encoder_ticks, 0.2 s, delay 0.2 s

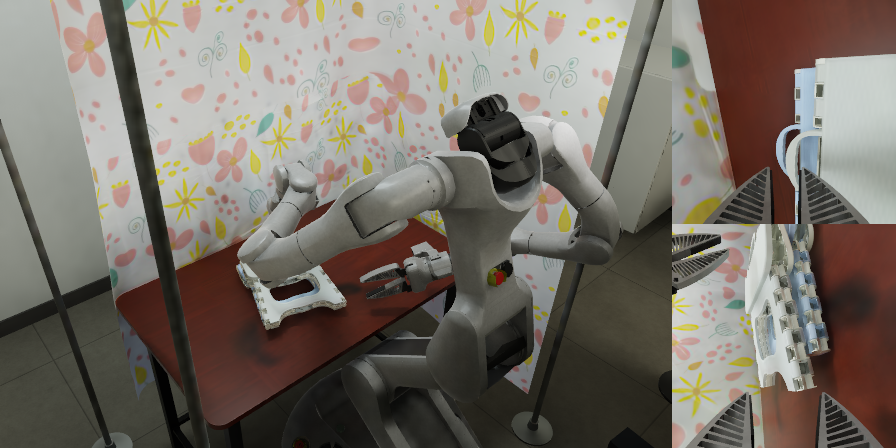R joints -110 -25 3 -109 84 -45 17, 310 -33 84, 54 79 -30, -13 -28 -95, 55. L joints 27 34 63 -106 43 45 -68, 612 67 145, 49 -12 -87, -84 21 -50, 22. Camera -616 855 1175, 63 -53 -56, -64 -77 0
795,1769,2082,814,3009,1540,2243,55,2358,2440,2765,843,2538,2566,1269,22

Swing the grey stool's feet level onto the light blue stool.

done
